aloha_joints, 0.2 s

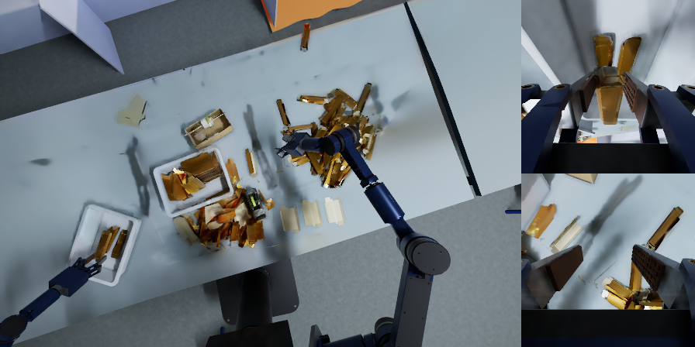R joints -4 54 -41 121 60 -31, 693 -273 137, 27 32 -91, 69 -73 -5, 63. L joints 41 -29 -112 35 -36 60, 371 592 116, 32 -19 -93, 51 86 0, 35. Camera 515 -140 1133, 7 -2 -100, -20 -98 0
[0.718, -0.512, -1.950, 0.619, -0.631, 1.040, 0.46, -0.074, 0.935, -0.723, 2.120, 1.044, -0.534, 0.84]

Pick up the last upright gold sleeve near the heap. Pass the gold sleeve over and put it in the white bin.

[0.718, -0.512, -1.950, 0.619, -0.631, 1.040, 0.00, -0.201, 0.880, -0.686, 2.103, 0.974, -0.579, 0.85]
